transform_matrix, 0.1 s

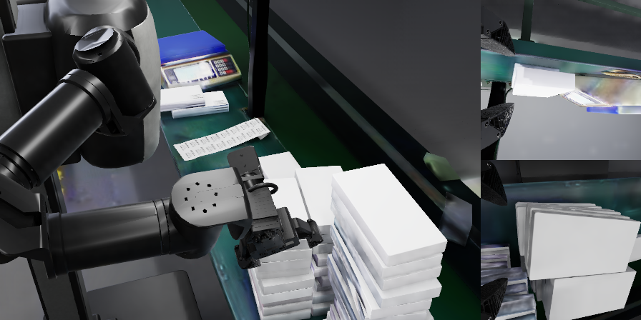R 248 -386 227, 38 39 -84, 93 -17 34, 92. L 102 559 61, 90 39 -20, 19 7 98, 63. Camera -41 -1039 926, 25 79 -57, 95 -30 0
right matrix: 0.010 0.926 0.378 0.248 0.904 -0.170 0.393 -0.386 0.428 0.338 -0.838 0.227; gripper: 0.092
left matrix: -0.397 0.187 0.898 0.102 0.918 0.075 0.390 0.559 0.006 0.979 -0.201 0.061; gripper: 0.063

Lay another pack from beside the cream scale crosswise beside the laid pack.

right matrix: 0.009 0.926 0.378 0.248 0.904 -0.169 0.393 -0.386 0.428 0.338 -0.838 0.227
left matrix: -0.420 0.154 0.894 0.109 0.907 0.061 0.416 0.563 0.009 0.986 -0.166 0.055; gripper: 0.062
